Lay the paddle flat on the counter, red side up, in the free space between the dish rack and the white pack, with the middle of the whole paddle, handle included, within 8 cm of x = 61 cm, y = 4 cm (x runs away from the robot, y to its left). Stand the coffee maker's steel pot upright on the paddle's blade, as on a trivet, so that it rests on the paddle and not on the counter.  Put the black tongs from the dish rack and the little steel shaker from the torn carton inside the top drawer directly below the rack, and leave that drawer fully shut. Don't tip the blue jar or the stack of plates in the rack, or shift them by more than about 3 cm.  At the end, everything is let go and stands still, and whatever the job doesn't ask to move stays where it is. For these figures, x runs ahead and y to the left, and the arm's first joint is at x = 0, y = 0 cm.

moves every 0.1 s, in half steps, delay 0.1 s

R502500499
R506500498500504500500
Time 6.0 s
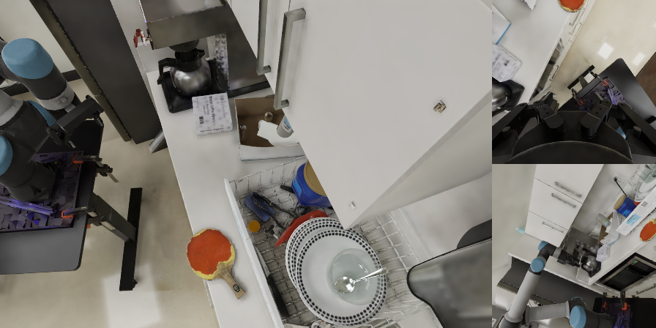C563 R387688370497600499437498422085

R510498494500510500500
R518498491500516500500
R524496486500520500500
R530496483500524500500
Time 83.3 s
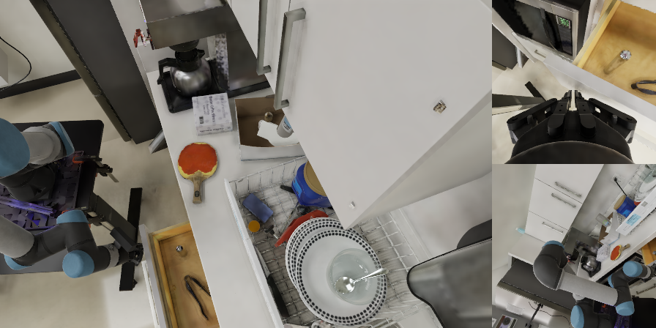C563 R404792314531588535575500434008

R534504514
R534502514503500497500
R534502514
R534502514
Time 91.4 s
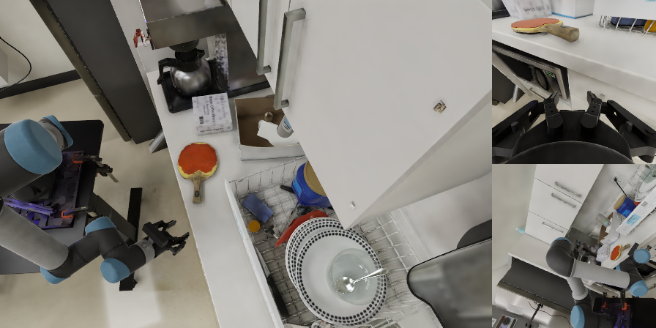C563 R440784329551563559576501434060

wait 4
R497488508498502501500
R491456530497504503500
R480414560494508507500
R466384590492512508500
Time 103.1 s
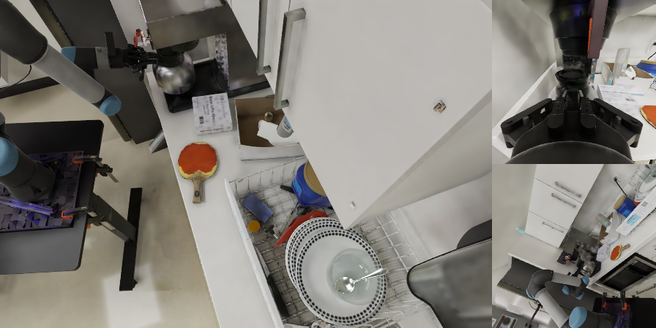C563 R412721478592527527529500404023

R479498485501498502490
R480496482
R483496479
R486496477
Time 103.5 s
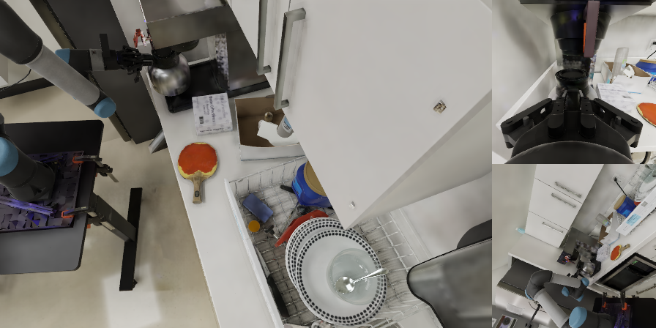C563 R409721475592528529530500405023

R487498475
R489498474
R492498471500498500490
R495496467
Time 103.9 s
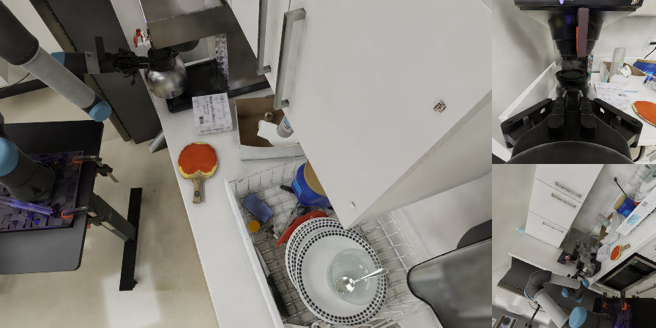C563 R406720471592528529530500405023

R496496465
R496496465
R495498467
R495498467500498500490
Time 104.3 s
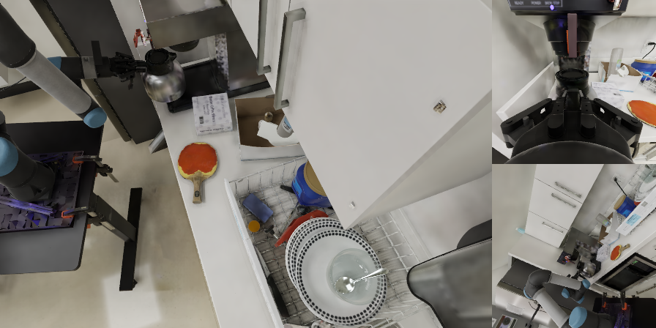C563 R404720466591528530531500405023

R495498467
R497496467
R498496468
R499494466500498500490
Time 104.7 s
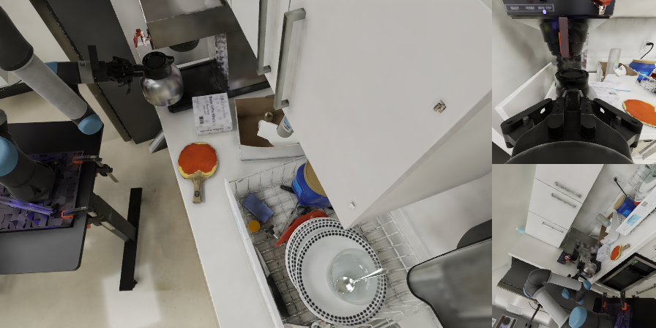C563 R403719460591528531532500405023

R499494466
R500494468
R500494470
R501492467500498500490
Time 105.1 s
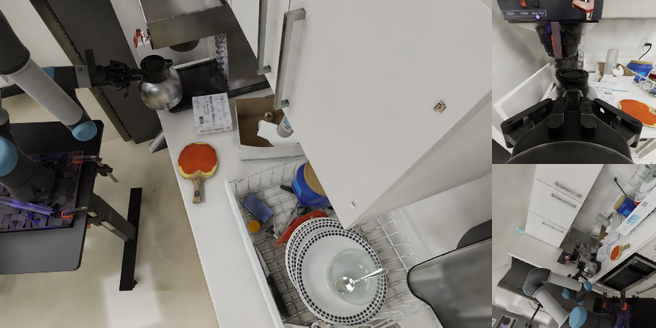C563 R402718455591528532533500406023

R501492465
R501492467
R505492470500498500490
R507488469
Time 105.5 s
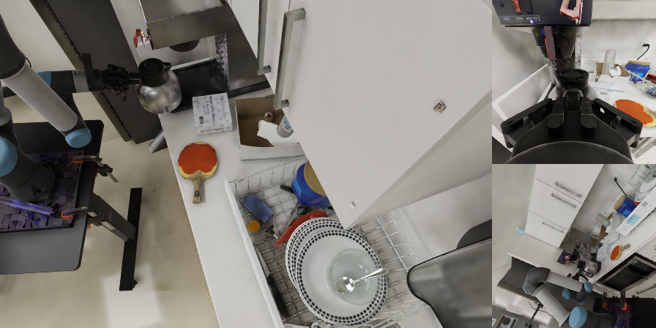C563 R402716448590528533534500406023

R506488467
R504488468500498500490
R506490467
R506490467500496500490
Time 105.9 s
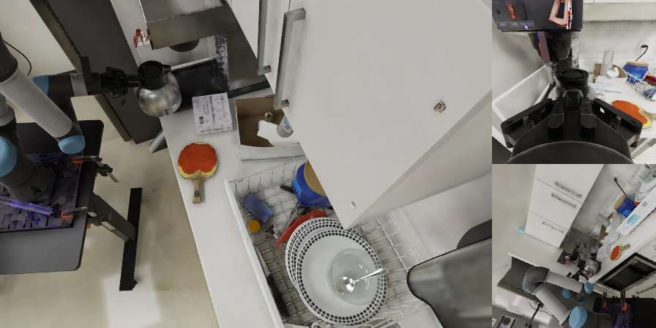C563 R403714443590528535536500407023

R506488467
R505490470
R507490471500498500490
R507492469
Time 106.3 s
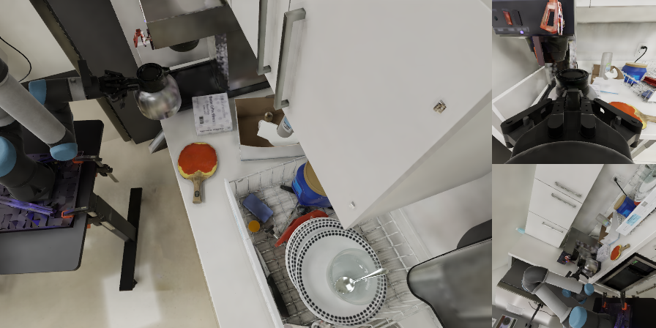C563 R404712438589528536537500407023

R509490468
R507490469500498500490
R511492469
R511494469498496501490
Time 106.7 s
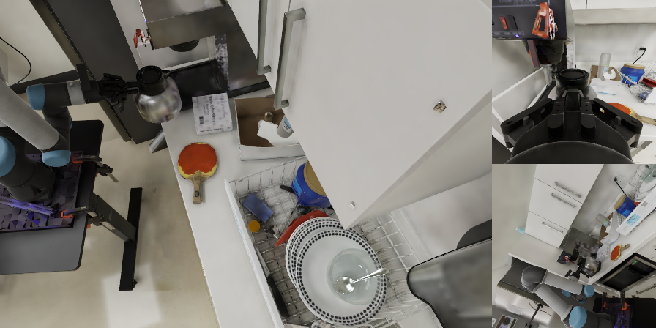C563 R405710433589527538539500408023

R513494469
R511494469500496500490
R514496471
R514498471500496500490
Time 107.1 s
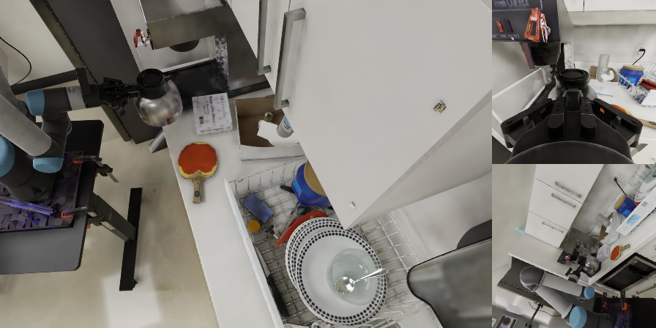C563 R407708427588527540541500409023

R516498470
R514498471501496502490
R516498472
R516498472501496502490
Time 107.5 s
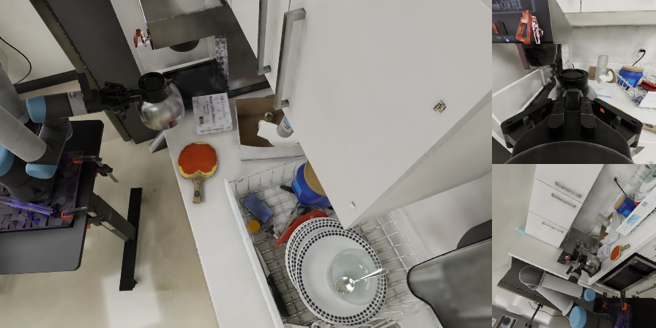C563 R409708423587527541543500410023

R518500471
R518500471500496500490
R518500471
R518498471500496500490
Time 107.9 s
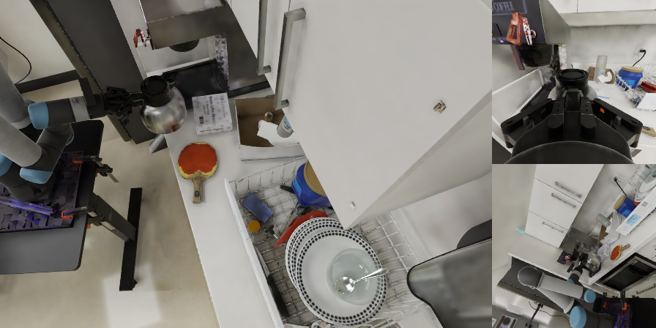C563 R413707417586527544545500411023

R518500471499496503490
R518500471
R518498471501496502490
R518498471
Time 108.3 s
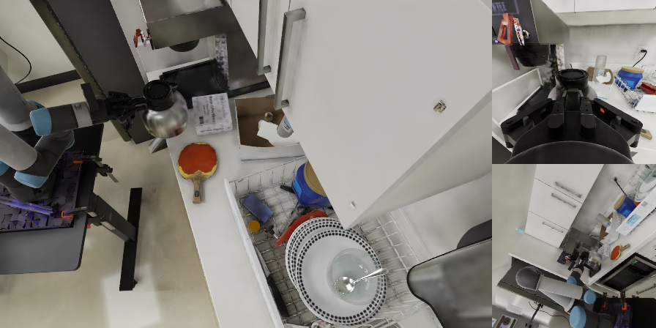C563 R415707413585528545547500412023

R520498470500496500490
R520500470500496500490
R520498470
R518498471500496500490
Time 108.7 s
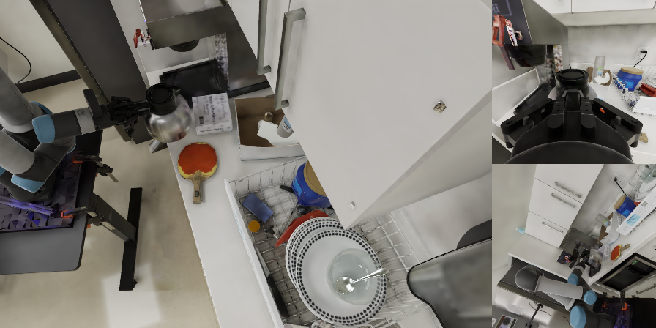C563 R418706408584528548550500413023

R519500473
R521502472500496500490
R523502471
R522502469503496501490
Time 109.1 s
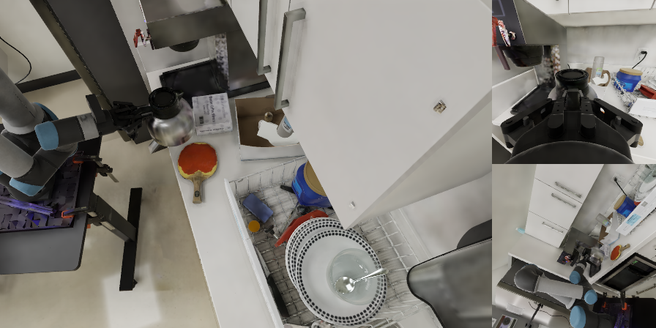C563 R422706403583527549551499414023

R521504472
R519504473501496502490
R522506474
R522506474500496500490
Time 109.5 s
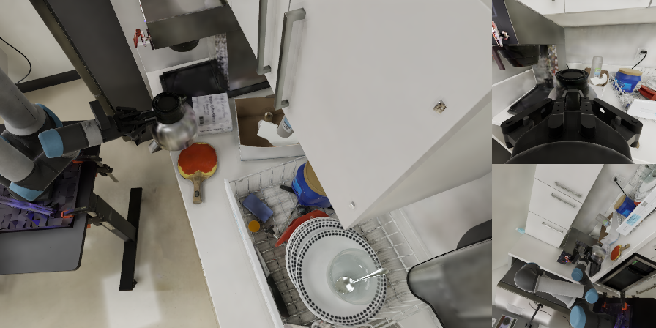C563 R425706399581528551553500415023

R523508473
R523508473
R523508473501498502490
R522508474
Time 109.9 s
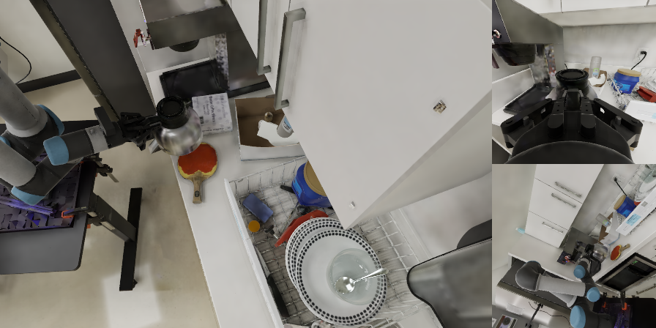C563 R429707394581527552554499416023

R522508474503496501490
R522508474
R523510473503496501490
R522510474
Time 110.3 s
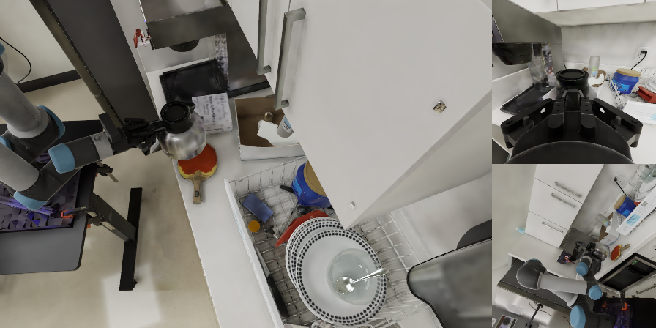C563 R433708390580527554556499417023

R522512476
R521512478501498502490
R520516481
R517518482
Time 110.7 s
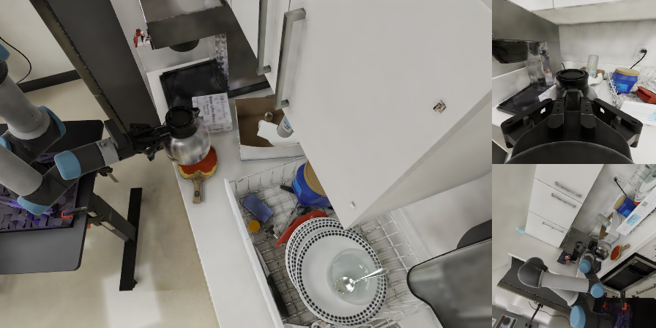C563 R437709386579528555557499418023

R515522485
R514522486502498499490
R511524489
R510526492
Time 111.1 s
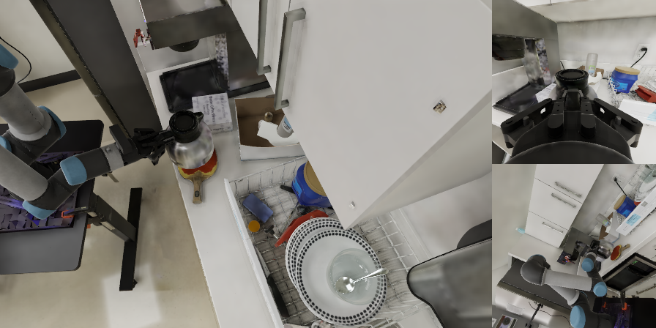C563 R439713384578528556558499418023

R507528497
R508528499
R504528500
R504526500
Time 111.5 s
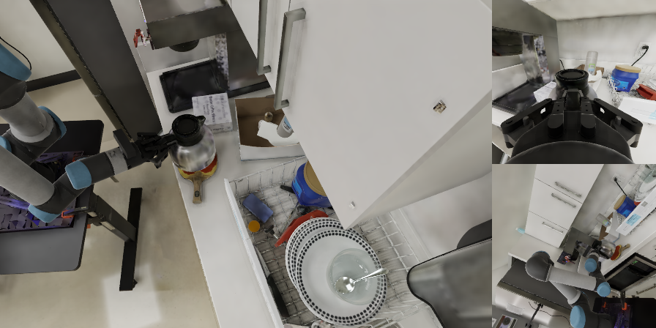C563 R440717384578527556558499419023

R503524501
R503520501
R503518501
R503518503
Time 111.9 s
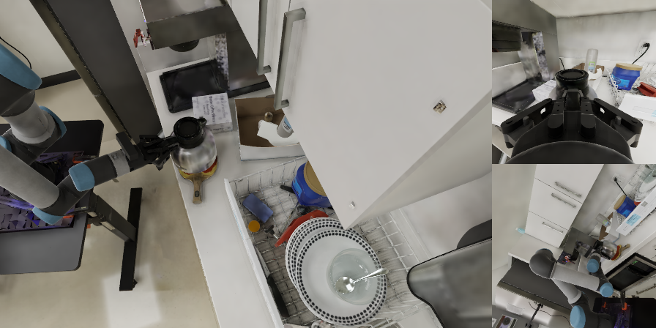C563 R441721384579527556558499419023

R502518504
R501516502
R501514502
R501514502
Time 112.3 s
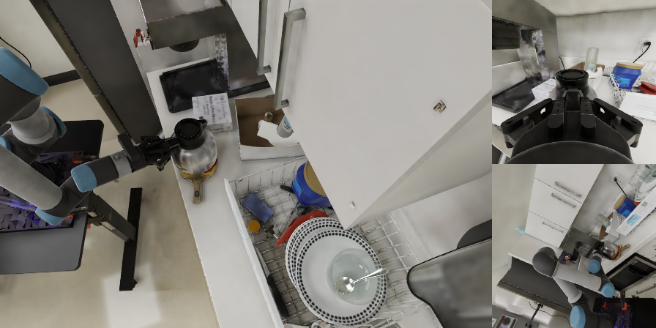C563 R441723384579527556558499419023

R501514502
R501512502
R503512501
R503510501
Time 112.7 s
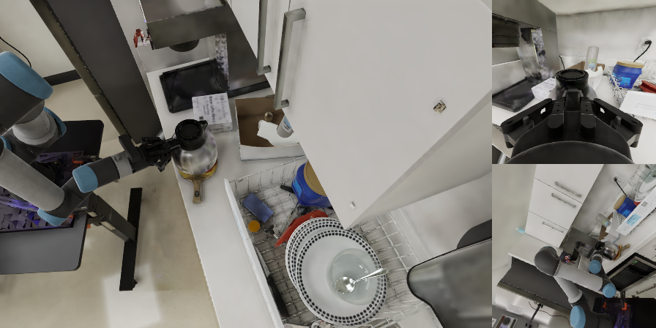C563 R441725384579527556558499419023

R501510502
R501510502
R501510502
R501510502
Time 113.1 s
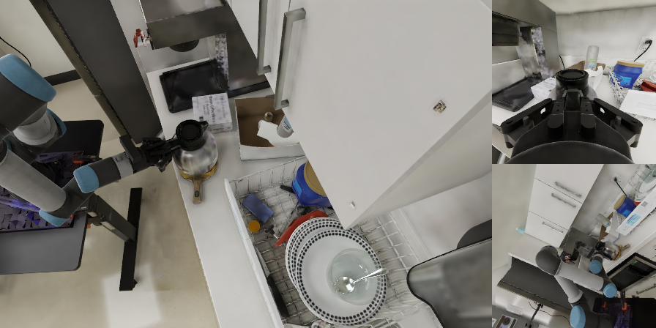C563 R441726384579527556558499419023

R500508500
R500508500
R500508500
R500510500
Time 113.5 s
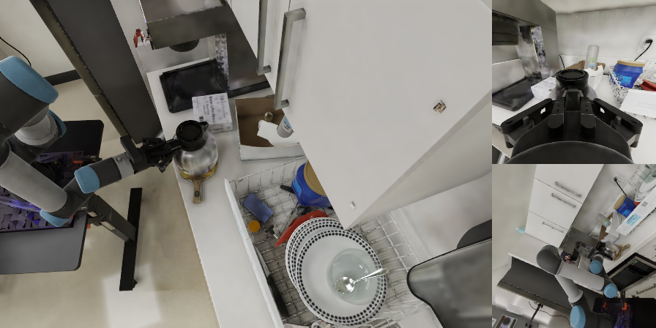C563 R441726384578527556558499419023

R500510500
R500510500
R500510500
R500508500
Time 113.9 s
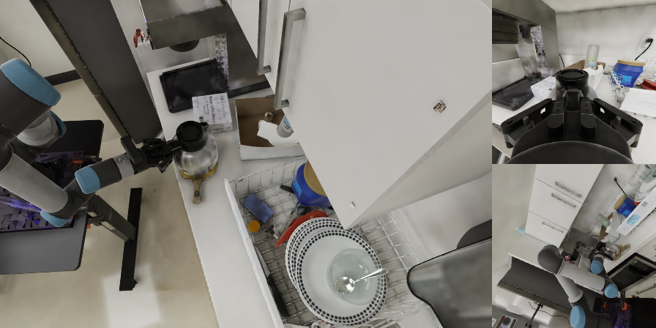C563 R441727384578527556558499419023

R500506500
hold
hold
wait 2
R500502500501500502533
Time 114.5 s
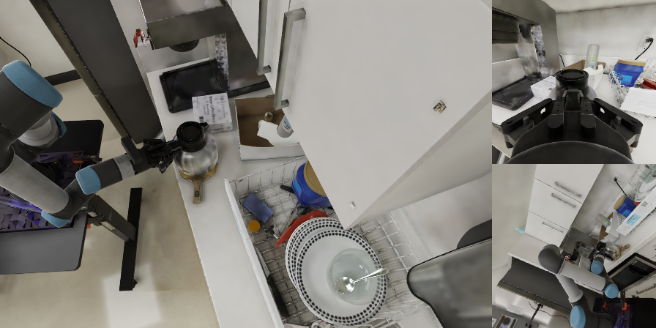C563 R442728384578527556558499419023

R500502500501500502533
R500502500501500502533
R498502501501500502524
R500502500501500502512
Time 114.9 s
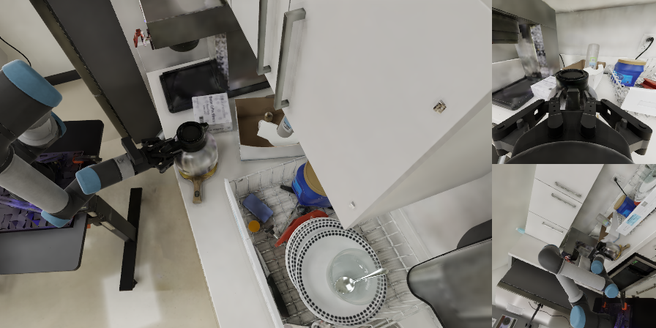C563 R442728384578527556558500419049

hold
hold
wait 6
R489496494
R479492487
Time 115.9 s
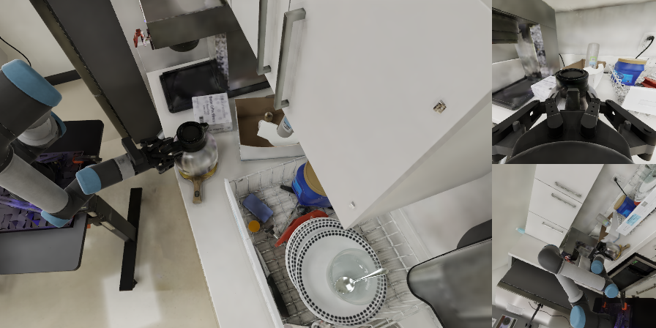C563 R441728384578528556558500419056

R475490480
R476490479
R475490480
R481492484
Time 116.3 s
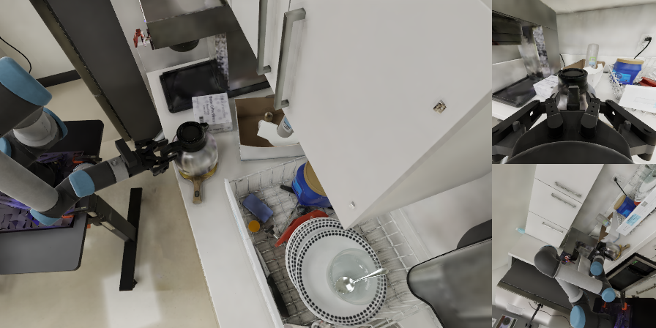C563 R437727382578528556558500419056

R481490484
R482488482
R477484481
R482486483
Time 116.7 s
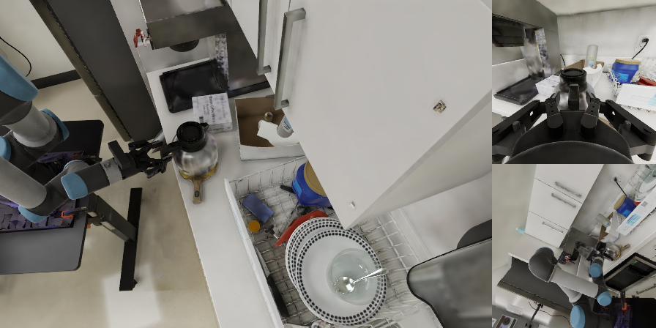C563 R433725379578528556558500419056

R482482483
R482480483
R480476482
R483480485
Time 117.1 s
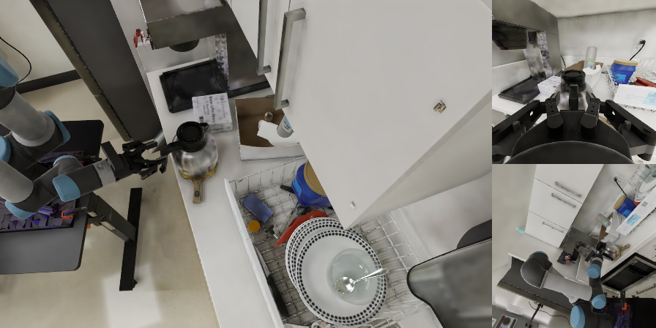C563 R429721376578528556559501419056

R485478485
R485478485
R482474483
R484478487
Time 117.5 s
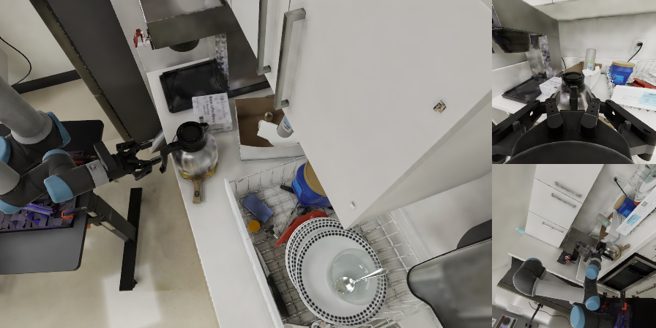C563 R427718374578528556559501419056

R490486491
R498496494
hold
hold
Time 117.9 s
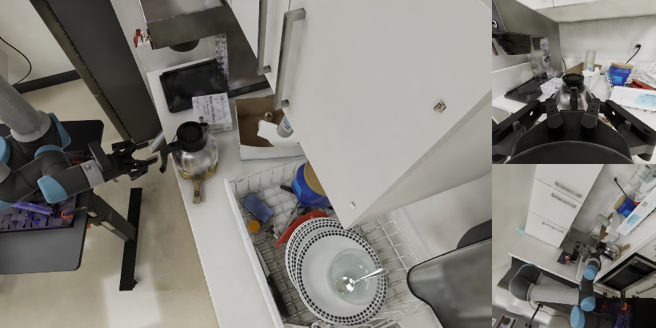C563 R425716373578528556558500419056

hold
hold
hold
hold
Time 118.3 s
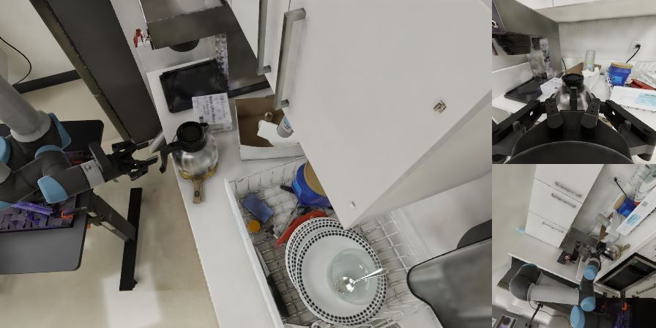C563 R425716373578528556558500419056

hold
hold
hold
hold
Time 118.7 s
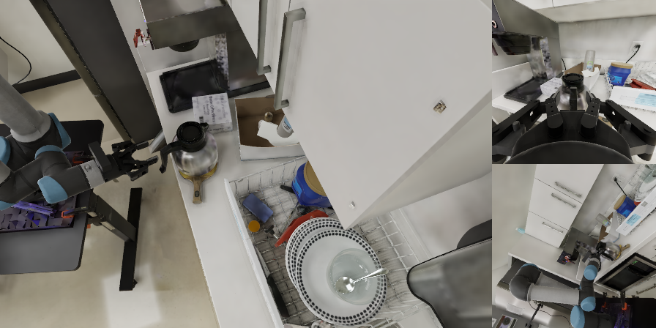C563 R425716373578528556558500419056

hold
hold
hold
hold
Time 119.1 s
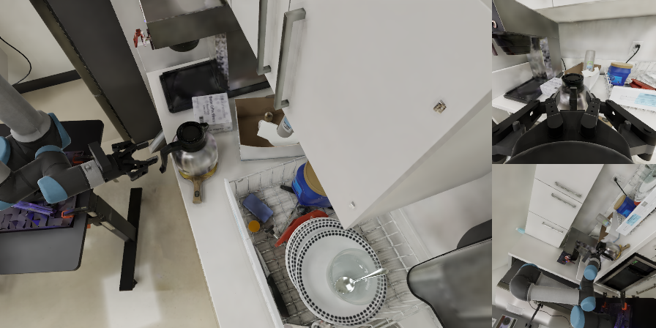C563 R425716373578528556558500419056

done
